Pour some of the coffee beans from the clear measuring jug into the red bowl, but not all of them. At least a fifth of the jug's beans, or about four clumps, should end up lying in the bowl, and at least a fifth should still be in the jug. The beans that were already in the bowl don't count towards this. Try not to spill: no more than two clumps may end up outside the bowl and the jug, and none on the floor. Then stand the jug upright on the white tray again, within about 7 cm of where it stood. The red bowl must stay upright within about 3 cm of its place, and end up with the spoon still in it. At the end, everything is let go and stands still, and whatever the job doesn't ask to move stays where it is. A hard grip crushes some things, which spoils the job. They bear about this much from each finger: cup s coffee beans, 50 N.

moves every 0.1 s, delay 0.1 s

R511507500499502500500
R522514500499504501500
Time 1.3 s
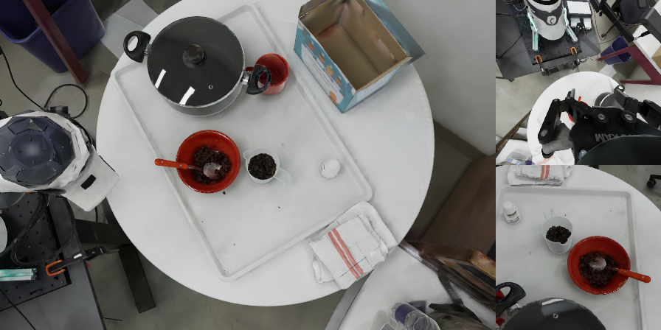C579 R422682291470593521496477597087e334577247

R535521501498506501500
R544525500497508502500
R547527500497509502500
R549528500497509503500
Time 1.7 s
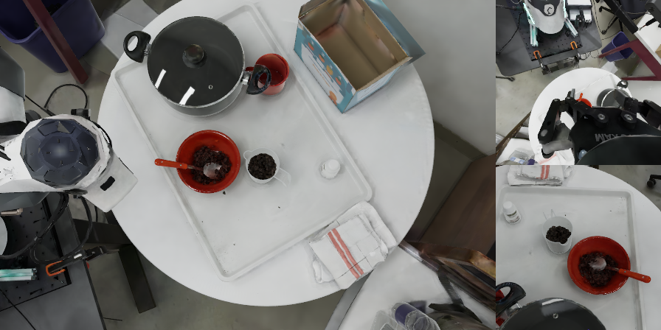C579 R430687291472594520501479598087e343576250

R550528501497509503500
R549527501497509503500
R549527502498510502500
R550527502498510502500
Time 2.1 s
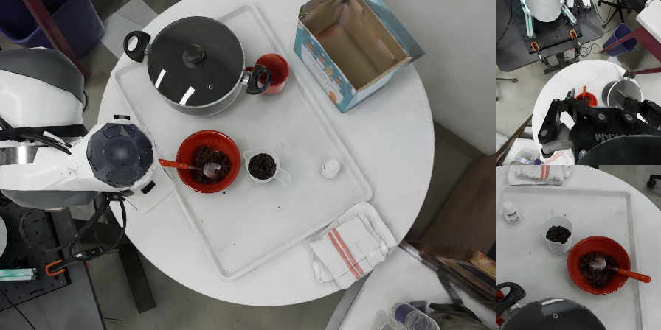C579 R443695291471594519507483598087e358577255

R549526502498510502500
R549526502498510502500
R549527502498510502500
R549527502498510502500
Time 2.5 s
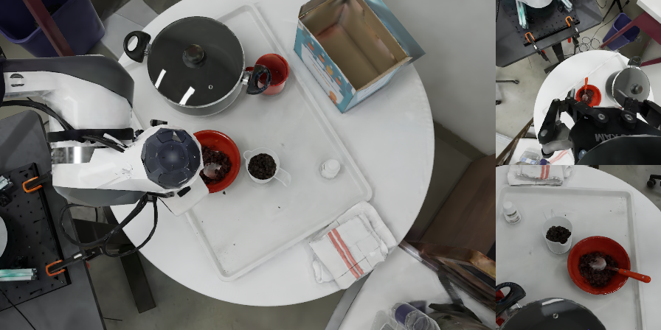C579 R455703292471594518515485598087e372580259

R549527502498510502500
R550527502498510502500
R549527502498510502500
R550528502498510502500
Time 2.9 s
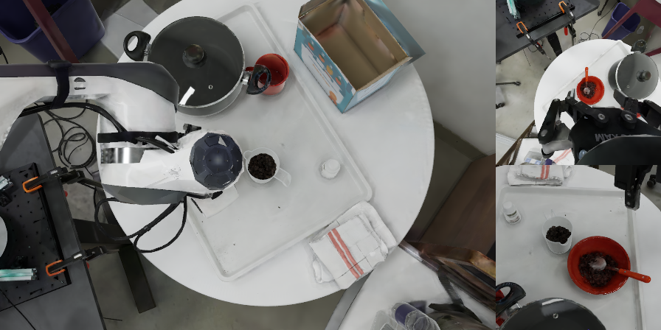C579 R468710292471594518522488597087e385585263

R550528502498511502500
R549528502498510502500
R549528502498510502500
R549528502498510502500
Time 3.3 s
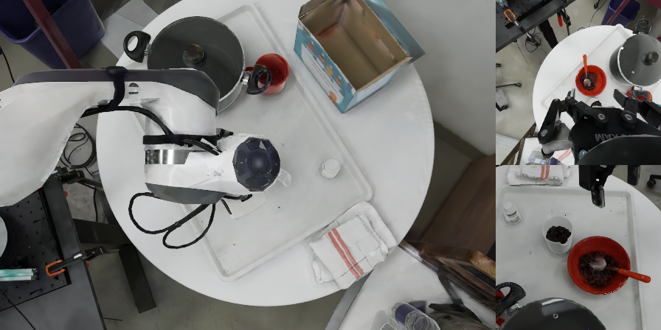C579 R480718292472594517529491595087e397593266

R548527502498510502500
R547527502499510503500
R547527502499510503500
R545526502499509504500
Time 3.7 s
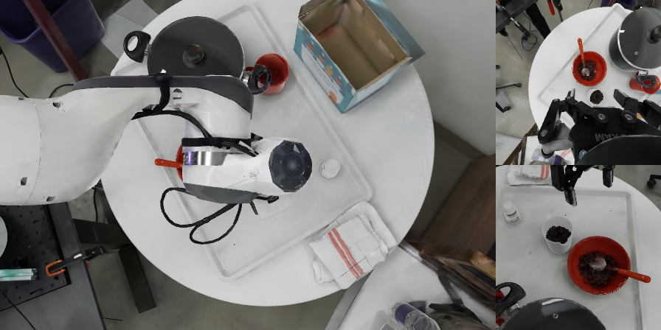C579 R493726292474595517537493593087e407603268

R545526502498509504500
R545526502498509504500
R543525502498509504500
R533520502499507504500
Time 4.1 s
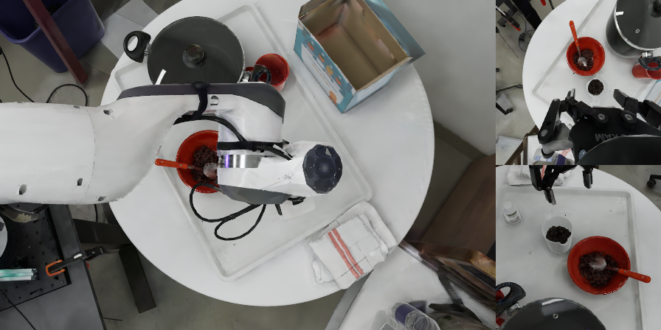C579 R506733293474595516543497590087e416615269

R529517502500507504500
R525514502500506503500
R523511501500506503500
R520510501500505503500
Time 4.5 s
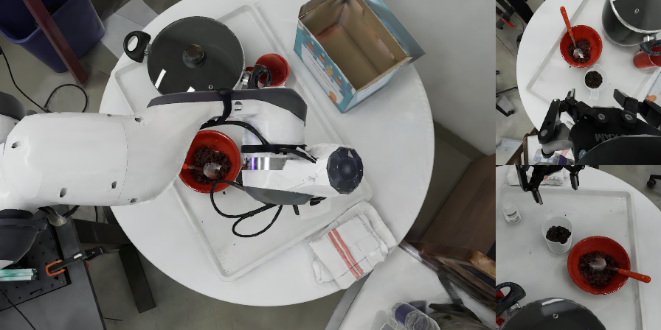C579 R514738293473595516547498588087e422626270

R516509501500505503500
R513508501500505503500
R511507501500504502500
R510505501500504502500
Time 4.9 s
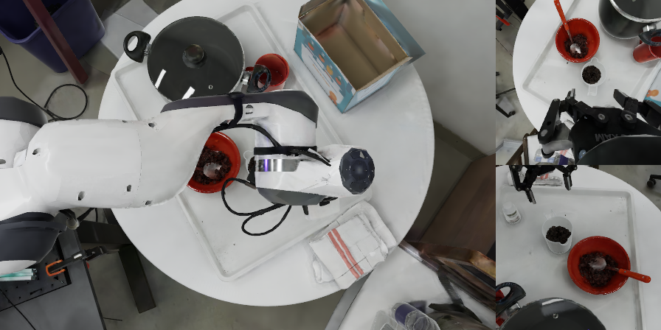C579 R517740293474595516549499587087e424632270

R509505500500504502500
R508504500500504503500
R505503499501503503500
R503502499501503503500
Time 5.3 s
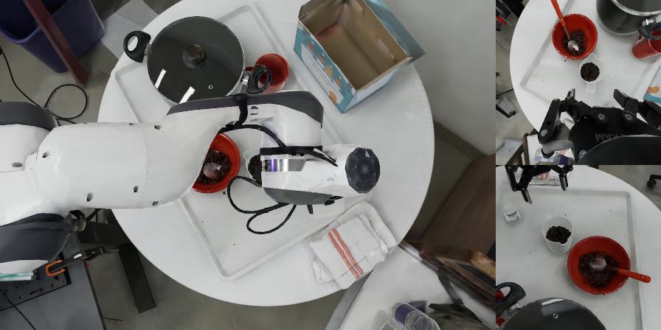C579 R520742293474595516551500586087e425636270

R501501499501503502500
R500500500501502502500
R498500500501502502500
R498499500501502502500
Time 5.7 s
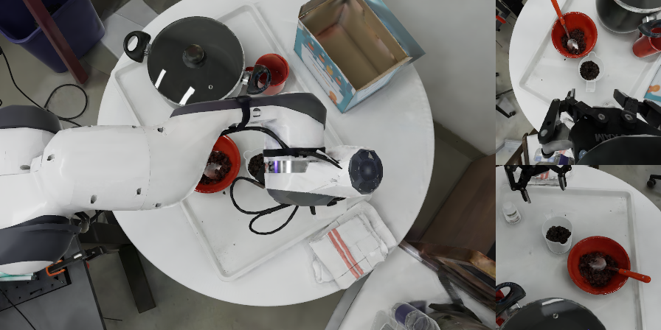C579 R521742293473595516551500586087e426638269

R498500500501502502500
hold
hold
hold
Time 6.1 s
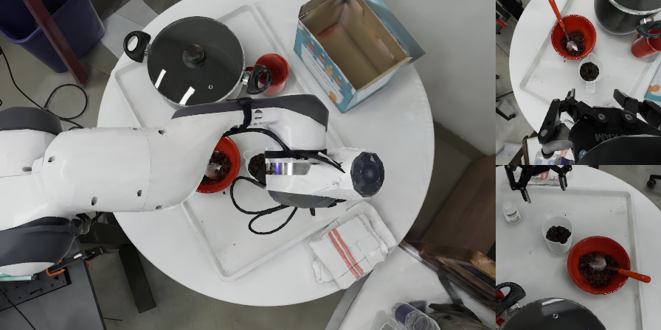C579 R520742293472594517552500585087e426638269

hold
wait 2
R500513501499500499500
R501526503499499498500
R501535503499499498490
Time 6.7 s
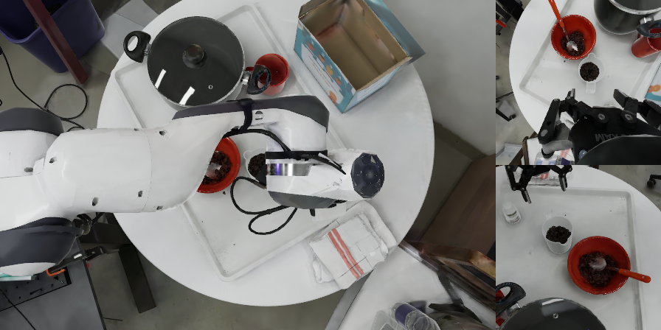C579 R520744293471594517552500585087e426640269

R502539504499499498490
R504536505499499497480
R505530505500499497489
R506522505500499496480
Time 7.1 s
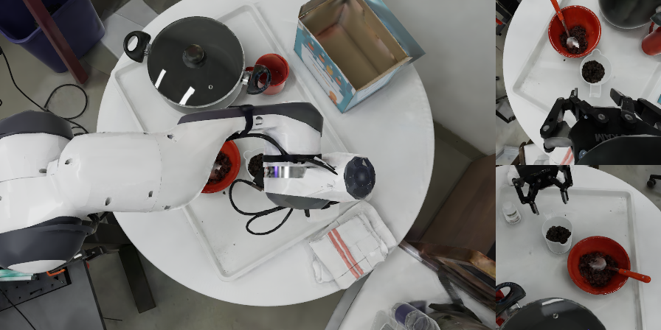C579 R518755293470594516552502585066e427645270

R507517505500499496490
R507512505500499496480
R506510505500499497489
R506507504500499497478
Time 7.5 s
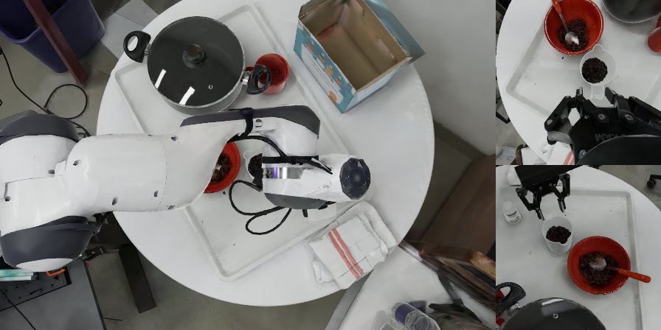C579 R518758293471594516552502585047e428648270

R506505504501499497487
R506504504501499497488
R505503503501499497500
R505503503
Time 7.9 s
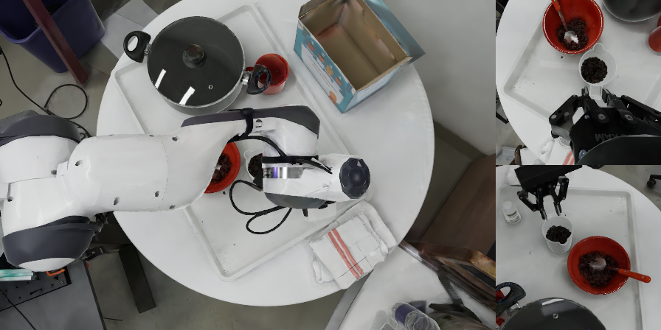C579 R519759294471594516552502585033e428649270

R505503503
R504502503
R502502502
hold
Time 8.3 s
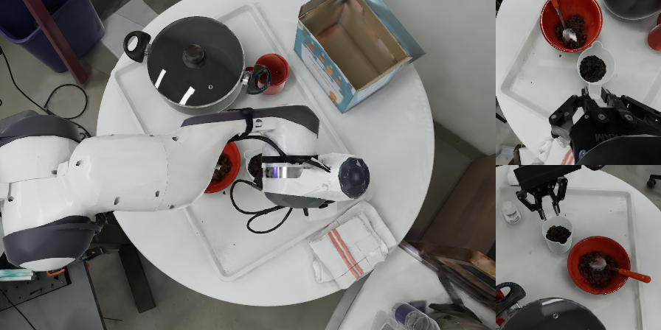C579 R520759294473595516552500585033e428649270

hold
hold
R498499500500500500466
R498497500500500500466
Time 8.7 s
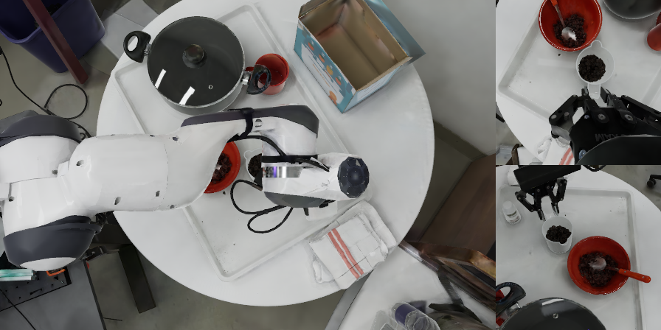C579 R520760294474595516552500586031e428649270

R498496500500500500469
R498494500500500501473
R499491499500500501474
R500488499500500501474
R501479499495499494490
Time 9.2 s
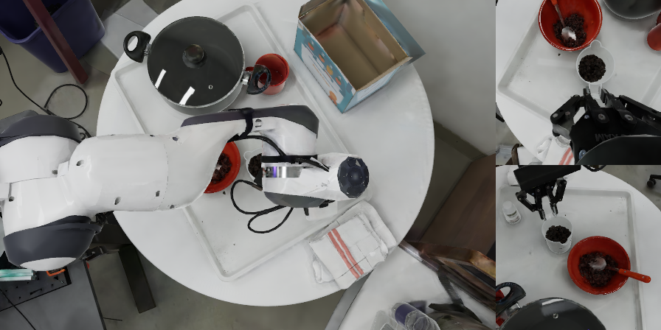C579 R520760294474595516552500586026e427648271

R502470500491498487490
R498471499491497488490
R490475497492497494490
R486481493495498499490
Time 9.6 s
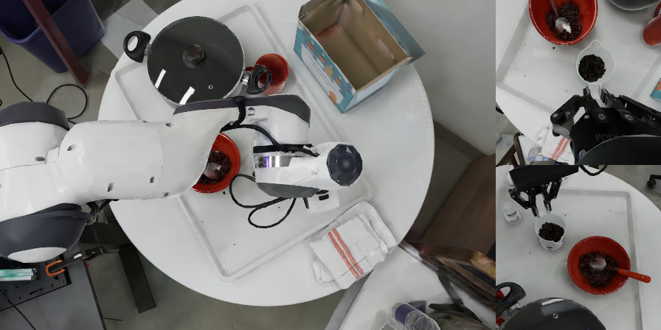C579 R524755297485598512550497586026e426642273

R488487488496500500490
R491491486496500500490
R493492488496500500490
R494492493
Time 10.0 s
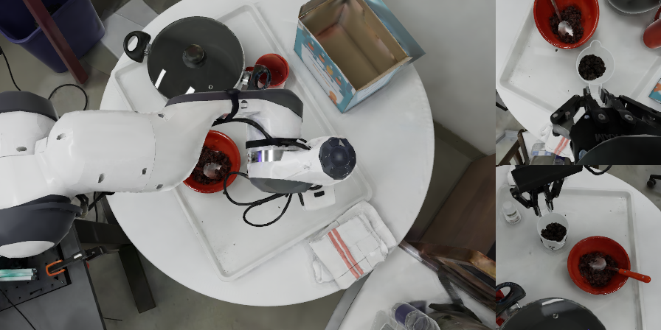C579 R522753295485598510550499587026e424636274

R496494497
R497497500
hold
hold
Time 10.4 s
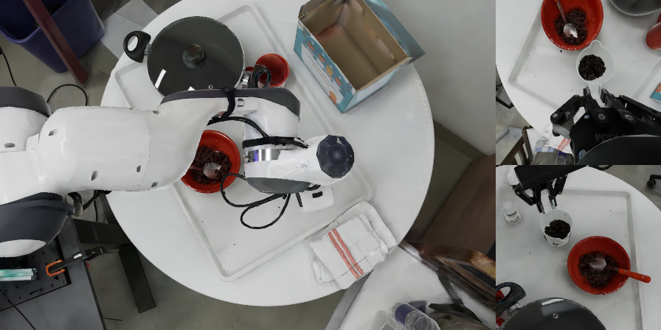C579 R520752294485599508549500587026e423634275

R502502500
R503502500
R503501500
R503501500
R503501501
R503501501
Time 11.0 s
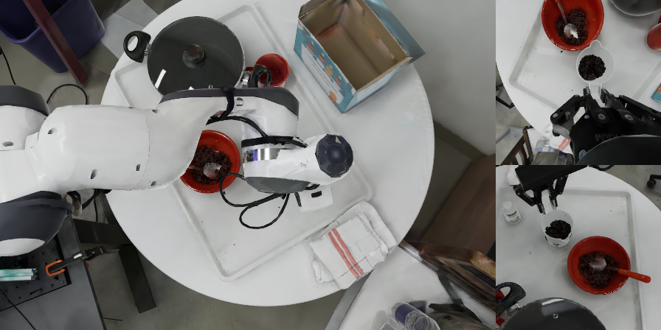C579 R520752294485599508550500587026e423633275

R503501501
R503501501
R500495501497498493490
R498489501493497486490
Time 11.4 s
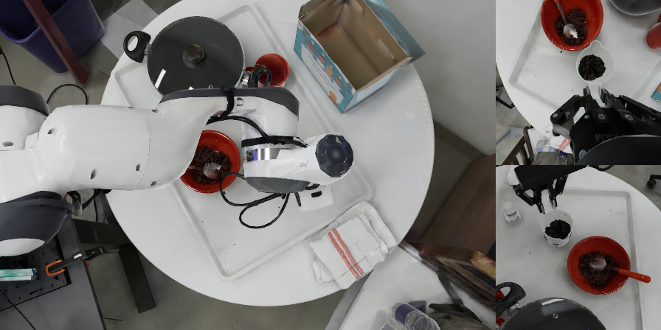C579 R523752294489599507550499587026e422631277

R489483502489495481490
R476476503487495480490
R465471503487495479490
R458469500488495479490
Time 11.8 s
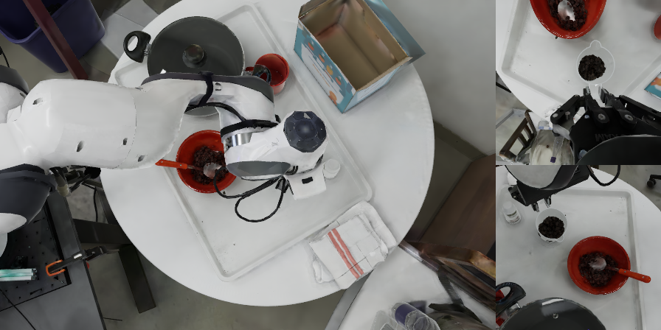C579 R523747297513599494545500590026e415622284

R453469497489495479490
R450471495490496479490
R448471494490496479490
R448472495491496478490
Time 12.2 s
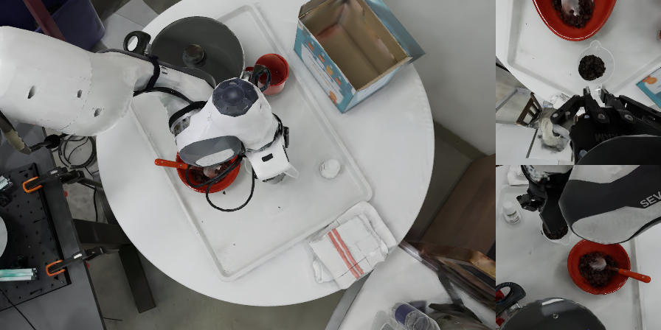C579 R516741298535593484540500591026e403613295

R449474497491496478490
R451477498491496477490
R455481498491496477490
R461485497490497475490
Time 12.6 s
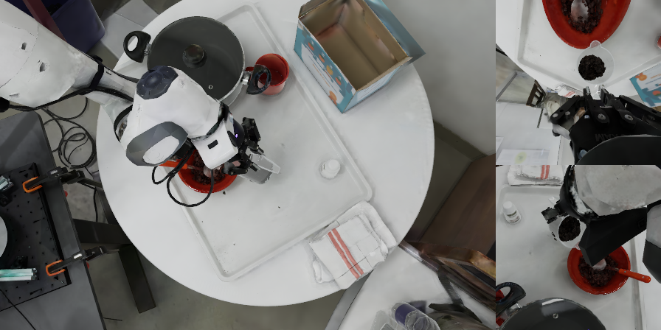C579 R502734299555581479536499593026e385613311

R468487496489498473490
R474486495488498472490
R481483497487498470490
R485480498487498469490
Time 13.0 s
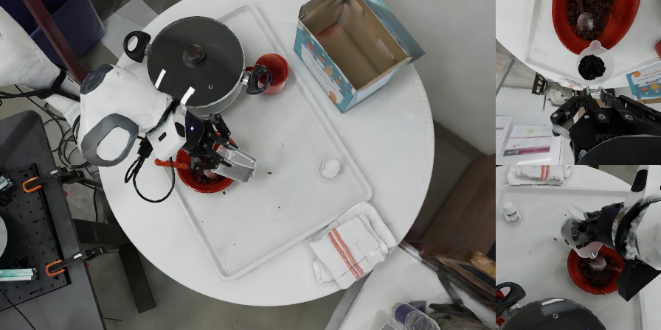C579 R488733300573562473535499594026e359631328

R489478499487498468490
R490476500487498467490
R491474501487498467490
R490475501487499467490
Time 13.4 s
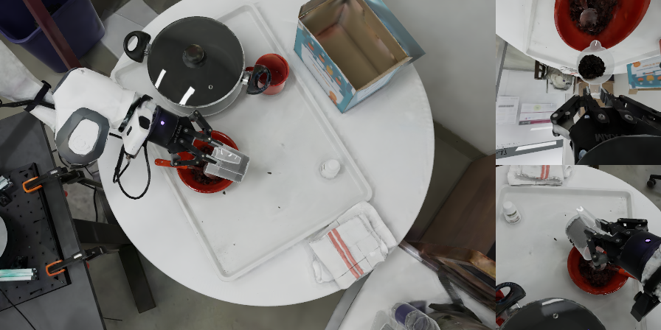C579 R483730302586541469534499594026e337655333

R488475502488500471490
R495478500490499474490
R494476498490499474490e471529482
R505479491496501487490e499499500
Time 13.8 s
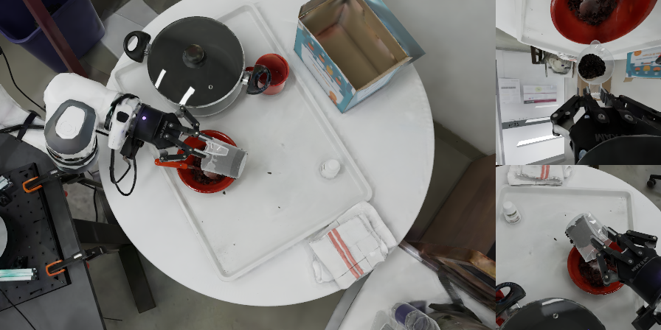C579 R479730305593520468532501595026e318678328

R512482488500501498490e521478514
R519486487504501508490e540462523
R525493486507502518490e559448529
R528503483510504526490e577432532
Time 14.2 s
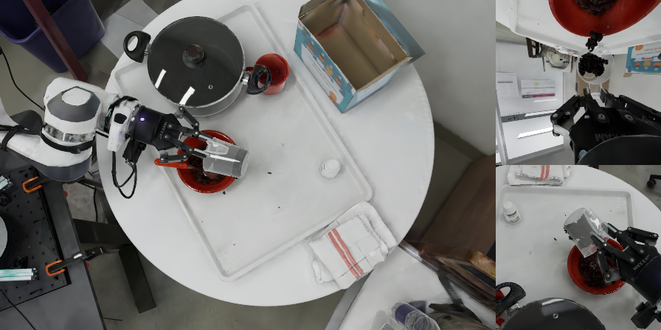C579 R481726304594520471529502596026e323676329

R530509483512505529490
R530511489512505529490
R528512494512503529490e599386503
R528509500511502528490e600374486
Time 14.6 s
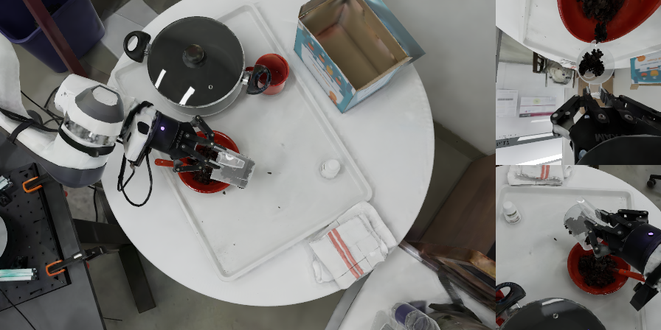C579 R489730297584546470534501594026e344660334

R526506504511501526490
R523503507510500523490
R522498509509500519490
R519495510507499515490e564402440
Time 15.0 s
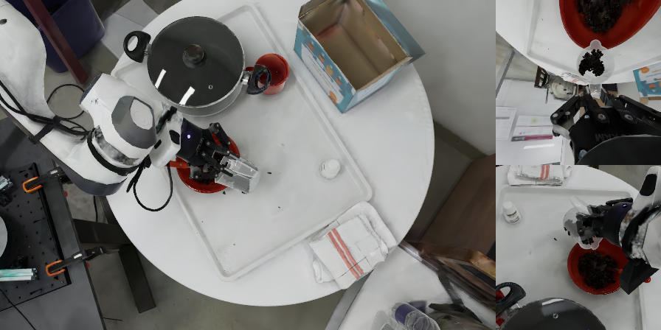C579 R495735294569567472537501593026e369633328

R516493512506499512490
R515491511505499510490
R514491509504499509490
R514491507503498509490
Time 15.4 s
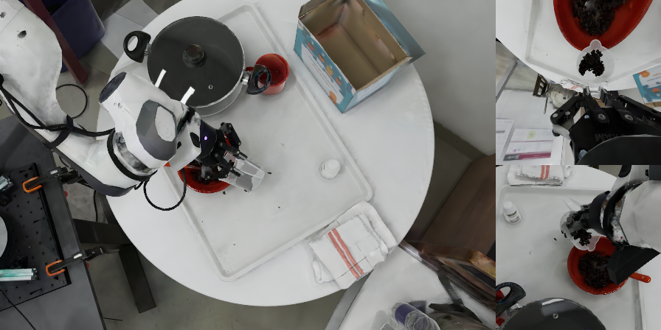C579 R498736296562575475538500593026e382616315

R513489504503498508490
R510487503501498505490
R507486501500498503490e508479475
R504488501
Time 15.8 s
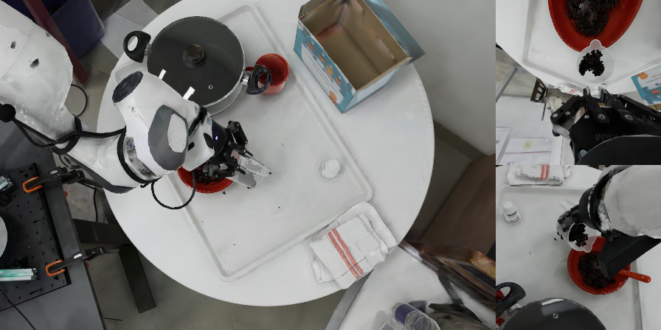C579 R500735297559578478537498593026e388609307

R502493501
R500496499
R500496498
R500496497
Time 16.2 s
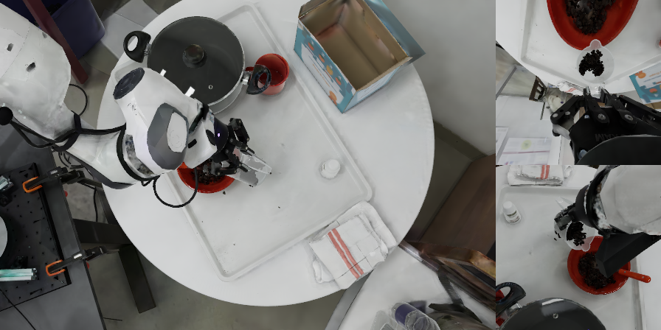C579 R501734298558578477537499593026e389607305

R499497497
R498499497
R498500499
hold
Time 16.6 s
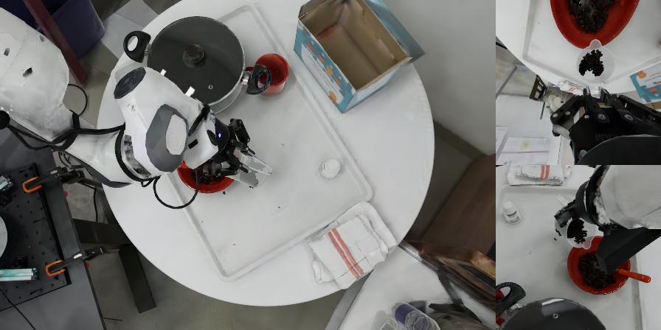C579 R501733297558578477536500593026e389606303

hold
hold
hold
hold
